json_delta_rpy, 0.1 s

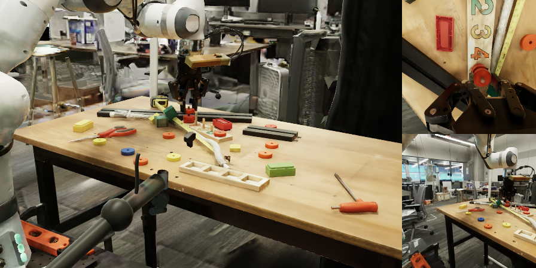R 727 50 59, -1 0 -100, -93 36 1, 35. Camera -446 -809 437, 78 54 -30, 57 -82 0

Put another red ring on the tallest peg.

{"arm": {"position": {"x": -0.3, "y": -0.2, "z": -2.4}, "grip": 0.15}}
